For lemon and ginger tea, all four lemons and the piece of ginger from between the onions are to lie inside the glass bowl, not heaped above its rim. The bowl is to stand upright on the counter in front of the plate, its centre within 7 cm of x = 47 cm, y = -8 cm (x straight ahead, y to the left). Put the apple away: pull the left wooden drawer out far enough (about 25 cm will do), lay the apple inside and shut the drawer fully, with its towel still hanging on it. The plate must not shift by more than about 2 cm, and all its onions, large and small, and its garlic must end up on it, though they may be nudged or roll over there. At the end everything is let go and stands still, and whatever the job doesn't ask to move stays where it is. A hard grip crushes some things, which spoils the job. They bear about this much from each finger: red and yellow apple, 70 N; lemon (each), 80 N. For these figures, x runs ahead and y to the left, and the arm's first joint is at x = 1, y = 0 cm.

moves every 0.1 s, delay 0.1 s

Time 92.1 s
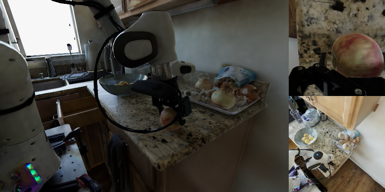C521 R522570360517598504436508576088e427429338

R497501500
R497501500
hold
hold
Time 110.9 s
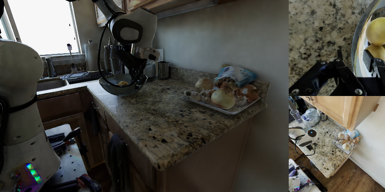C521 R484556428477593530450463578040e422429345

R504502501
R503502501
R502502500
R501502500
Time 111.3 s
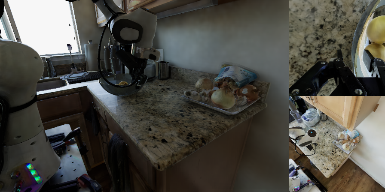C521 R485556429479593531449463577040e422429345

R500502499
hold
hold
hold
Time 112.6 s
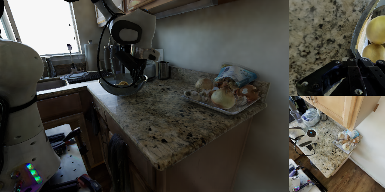C521 R485556429479593531448463577005e422429345

R508484488495500497495
R518483473495500497495
R526484459497501498495
R533484449
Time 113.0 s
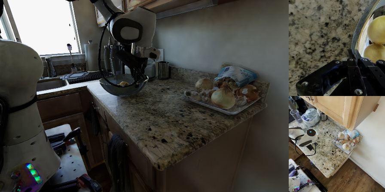C521 R487556426482594527446467578005e422429344

R537485442
R537486440
R535486441
R534486443
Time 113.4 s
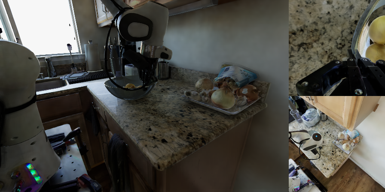C521 R500555408483595527448468579005e423429340

R535485445
R536485446
R538486447
R540488447
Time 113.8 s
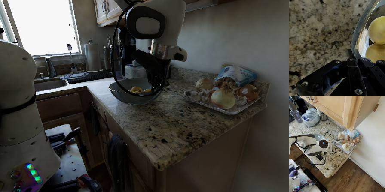C521 R510554391483594528448467579005e425429338

R542490446
R543491446
R544491446
R544492447
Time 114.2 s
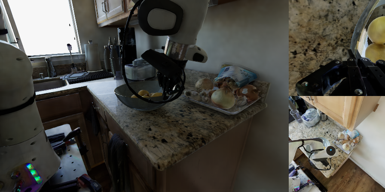C521 R520554374483595528447468579005e429430340

R545492448
R539493456
R534494464
R526499477502499503495
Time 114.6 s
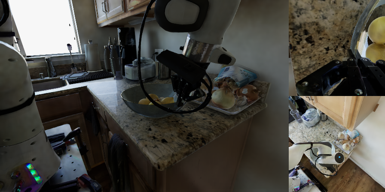C521 R530554360483595528447468579005e436432344

R519504487504499505495
R513503494504499504495
R511500497502499503495
R509497499
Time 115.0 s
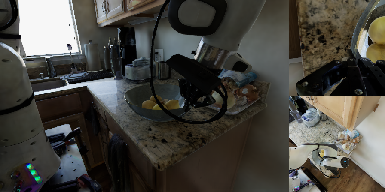C521 R533556357480593531448463577005e441435347

R507497499
R506498499500501501525
R505499499500501501525
R505499499500501501524
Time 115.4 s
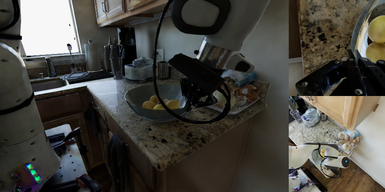C521 R534556356480593531448463577015e442436348

R502499500500500501516
R499499502500500501507
R498499502
R498499502
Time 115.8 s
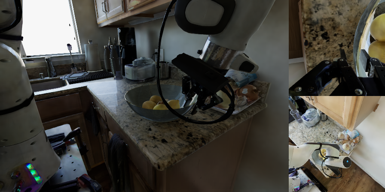C521 R535556356479593531448463577030e444436348

R498499502
R498499502
R499499501
R499499501
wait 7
R501487497
R504475493
R508456486500500500540
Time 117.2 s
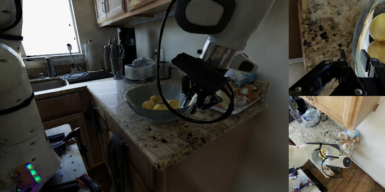C521 R535554357479593532449462577030e443436348

R512441478499499500540
R511445477499499500540
R509455479499500500540
R504475485498500501539
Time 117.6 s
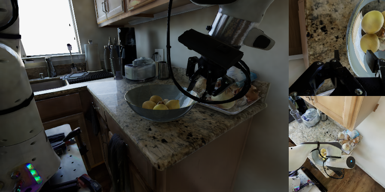C521 R538540353480592533448462576054e441434344

R501490490498499501530
R500499493497499501522
R499502494497499501513
R499503494497499501505
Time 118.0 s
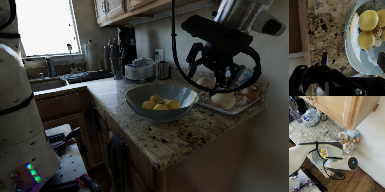C521 R539535351480592534448461576088e439434343

R499502494497499501500
R500502496
R501502497
R501501498
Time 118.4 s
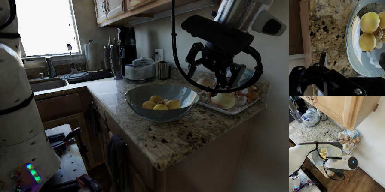C521 R539535350480593532448462577088e439434343

R502501499
R502501499
R502501500
hold
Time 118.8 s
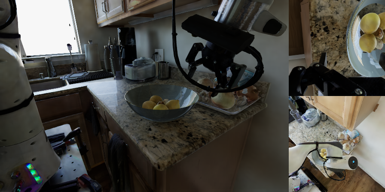C521 R539536350479593531448463577088e440434343

hold
hold
hold
hold
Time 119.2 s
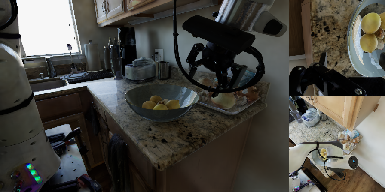C521 R539536350479593531448463577088e440434343

hold
hold
hold
hold
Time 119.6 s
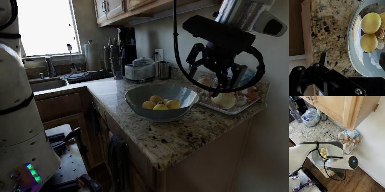C521 R539536350479593531448463577088e440434343

hold
hold
hold
hold
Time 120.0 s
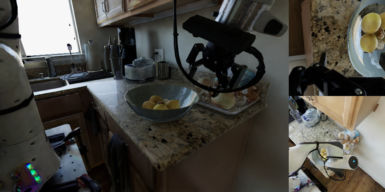C521 R539536350479593531448463577088e440434343

hold
hold
hold
hold
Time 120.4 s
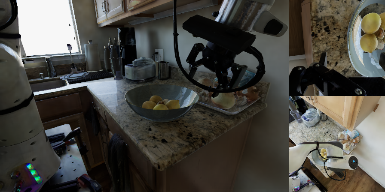C521 R539536350479593531448463577088e440434343

done
